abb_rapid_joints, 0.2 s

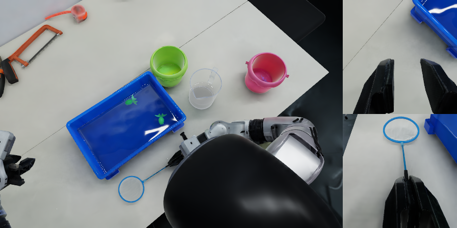R joints -10 -44 47 2 18 -20 33, 153 -15 29, 17 92 -35, 99 -17 2, 4. L joints -87 69 -63 34 -28 38 -71, 368 247 189, 32 -32 -89, -78 -62 -5, 31. Camera 96 39 726, 24 -21 -95, -66 -75 0
T_ROB_R: MoveAbsJ [-10.0,-43.6,47.3,2.5,17.7,-19.9,33.0], vmax, fine, tool0;
T_ROB_R: g_MoveTo 4.1;
T_ROB_L: MoveAbsJ [-87.2,68.6,-62.5,34.1,-28.0,38.3,-71.3], vmax, fine, tool0;
T_ROB_L: g_MoveTo 30.6;

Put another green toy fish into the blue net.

T_ROB_R: MoveAbsJ [-9.9,-41.5,48.5,6.2,16.3,-22.8,33.8], vmax, fine, tool0;
T_ROB_R: g_MoveTo 0.0;
T_ROB_L: g_MoveTo 30.7;
